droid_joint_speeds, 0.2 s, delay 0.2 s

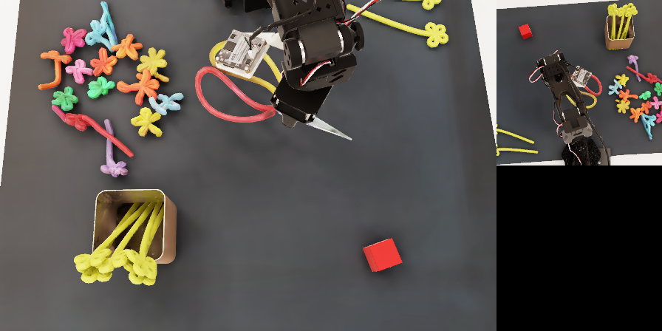R joints -18 8 3 81 -42, 199 61 63, 0 -1 -100, -90 44 0, 16. Camera 385 14 561, -24 -1 -97, -4 100 0

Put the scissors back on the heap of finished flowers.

[0.67, 0.00, 0.01, -0.01, 0.53, 1.00]
